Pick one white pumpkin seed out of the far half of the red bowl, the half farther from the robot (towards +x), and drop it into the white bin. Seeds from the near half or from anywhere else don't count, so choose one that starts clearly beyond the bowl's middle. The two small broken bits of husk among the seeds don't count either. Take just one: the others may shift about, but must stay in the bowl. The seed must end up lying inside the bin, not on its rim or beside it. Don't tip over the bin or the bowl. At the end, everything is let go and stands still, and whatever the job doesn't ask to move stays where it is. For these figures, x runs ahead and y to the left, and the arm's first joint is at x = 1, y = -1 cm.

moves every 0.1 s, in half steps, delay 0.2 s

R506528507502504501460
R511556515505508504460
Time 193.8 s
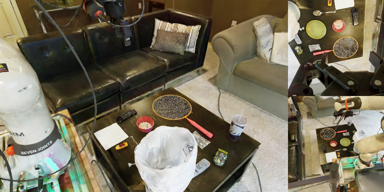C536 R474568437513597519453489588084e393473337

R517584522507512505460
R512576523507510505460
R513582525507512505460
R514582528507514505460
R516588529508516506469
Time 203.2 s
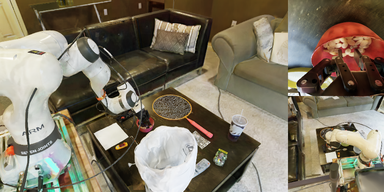C536 R500723468546588485530500595027e424578424

R492512499501500507500
R490512498
R490510498
R490510498
R490510498
R490510498
R490510498
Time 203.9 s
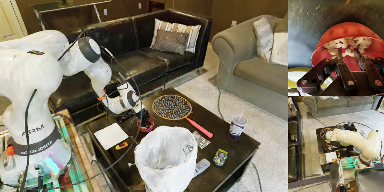C536 R500723468545588486530500595027e425577424

R490510498
R490510498
R490510498
R490510498
R490496498
R490482498
R502482496501500503490
R515482496501500503490
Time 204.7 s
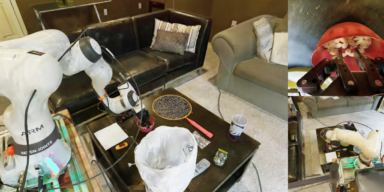C536 R501723468545588486530500595027e426577424

R513488495501500503493
R509494495
R503498499e524488499
R497504503e522490499
R493506506
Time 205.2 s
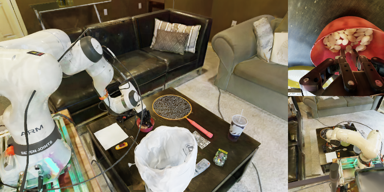C536 R502723467545588485531501595016e427576423

R493506506
R491508505
R491510505
R491510505500500504483
R491510505500500504483
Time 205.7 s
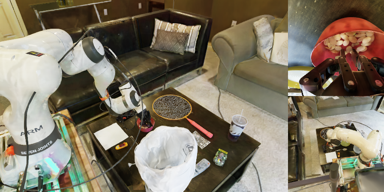C536 R503724468545588485530500595015e429576423

R492510503500500504487
R493510501501498503490
R494510499501498503490
R494510499501498503490
R494510499
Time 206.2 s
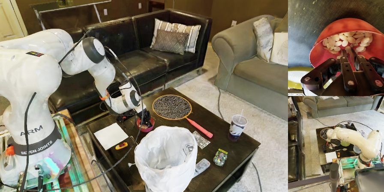C536 R502724468545588485531500595010e429576423

R494510499
R494510499
R494510499
R494502499
R494494499
R492482499
R492470499e510456511
R492452499e508436517
R494434498
R495440496
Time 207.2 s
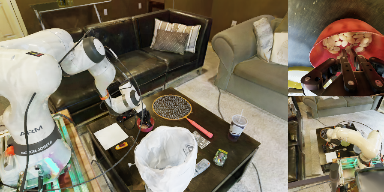C536 R502723469545588486530501596010e430575424

R492454494
R487470490
R488482488
R490486489
R491486492
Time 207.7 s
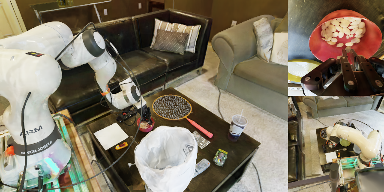C536 R503717469544588485531501595010e430569425

R492486492
R496488489
R498492490
R499496493
hold
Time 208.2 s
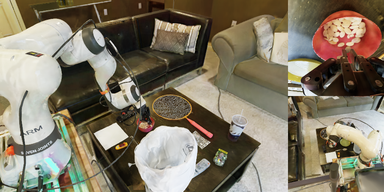C536 R502715468543589486530500595010e430566426

hold
R501504503
R503504503
R504504502
R504504502
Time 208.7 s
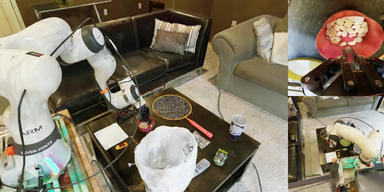C536 R501714468543589487530500595010e431561426

R504504502
R504504502
R504504502
R504504502
R504460502502500505490
R504416502503500512490
R501372498505500519490
R496342489505500524490
R486326481505500528490
R477324473506500531490
R470326463506498533490
R469330456506498531490
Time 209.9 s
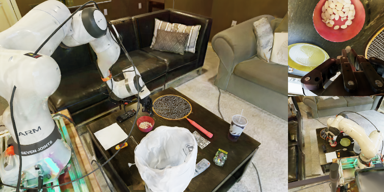C536 R505693470535593490531498595010e437543424

R471332446504498530490
R472334438503498529490
R473338425503498529490
R476342418503496529490
R478350404503498529490
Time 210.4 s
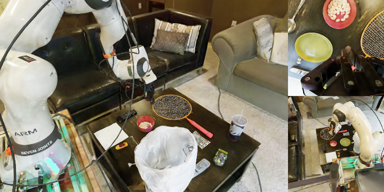C536 R505663464519598496531498595010e447513409

R480356394503498529490
R482368379503498528490
R484380371505498528490
R482402375504498526490
R481422381503498523490
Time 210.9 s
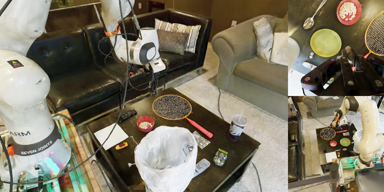C536 R507641447505600499531499595010e452493389

R481436392504498521490
R481450398505498519490
R484458400505498519490
R487462399505498519490
R489468399504498517490
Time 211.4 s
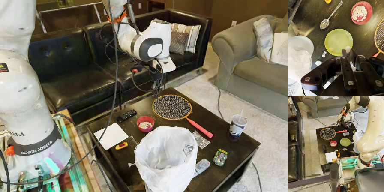C536 R508633429495600502531500595010e451484375

R491474400505498513490
R492478403504500511490
R492484403503500508490
R492490401501500507490
R494494402
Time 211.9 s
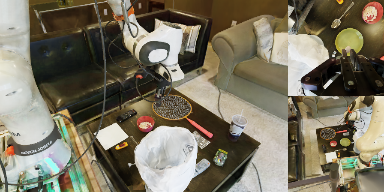C536 R510632409489599503530501595010e450481367

R496500403
R498506403
R501510407
R505518408
R506526411
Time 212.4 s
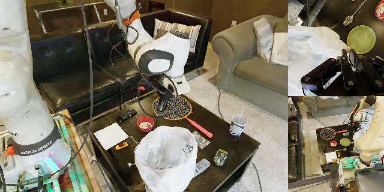C536 R510634390486599502530502595010e451480362

R508534416
R507550423
R509562428
R510566437
R509554454
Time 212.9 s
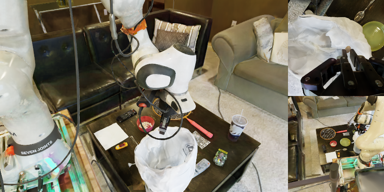C536 R511641375486599503530502595010e455482359

R509552469
R512546481
R514544488
R517540492
R515536496
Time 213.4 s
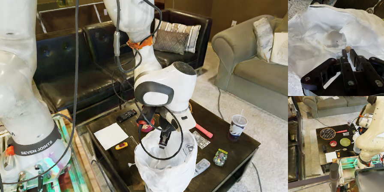C536 R511650369486599502530502595010e462487359

R516532498
R516528498
R514524497
R514524497
R514522497
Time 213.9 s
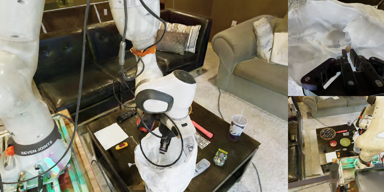C536 R511655368486599502530502595010e466490359

R513516499
R513512501
R514508504
R513504506
R511504505
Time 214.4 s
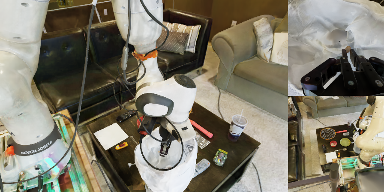C536 R511657367486599502530502595010e468492359

R512502503
R510504502
R506502501
R504502500
hold
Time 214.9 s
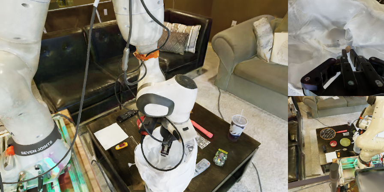C536 R513657367486599504530501595010e469492358

hold
hold
hold
R498500499500500500520
R498500499500500500520
R498500499500500500519
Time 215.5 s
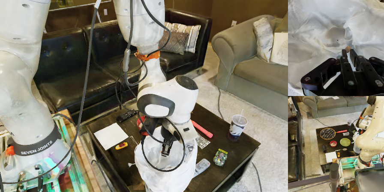C536 R513657367486599504530501595011e469493358

R498500499500500500510
hold
hold
hold
hold
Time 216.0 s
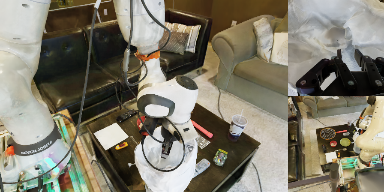C536 R513657367486599504530501595030e469493358

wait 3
R497488501
R497478501
R497444501
R497408501
R494374499500500500540
R488348497499500502540
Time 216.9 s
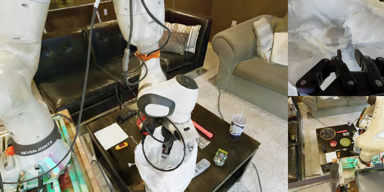C536 R514655368488599504530500595030e466490358

R482352497498500504540
R476364496498500504540
R473406497496502505531
R472442494496502505522
R474470495496502505513
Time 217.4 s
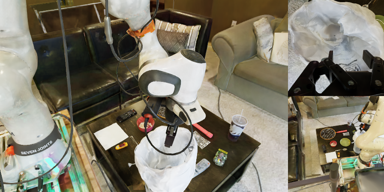C536 R516632368489599506529498596076e452480355

R476486494496502505500
R481490494495502507500
R485488496496502505500
R488488497
R492488499
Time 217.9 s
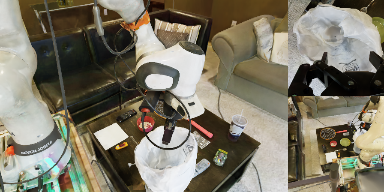C536 R514631367487599505529499596084e448477354

R494492499
R496496498
hold
hold
hold
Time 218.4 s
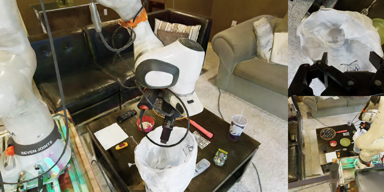C536 R512629367487599504530500595084e446476353

hold
hold
hold
hold
hold
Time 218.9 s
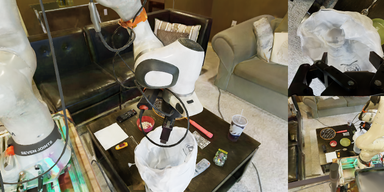C536 R512630367487599504530500595084e446476353

hold
hold
hold
hold
hold
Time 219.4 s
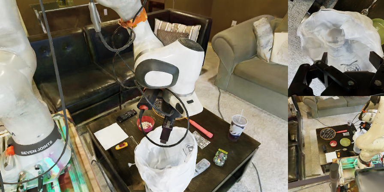C536 R512630367487599504530500595084e446476353

hold
hold
hold
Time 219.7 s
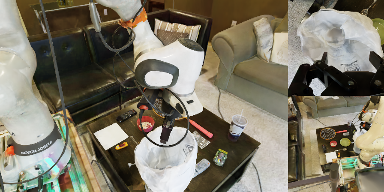C536 R512630367487599504530500595084e446476353

hold
hold
R504500502
R504500502
done
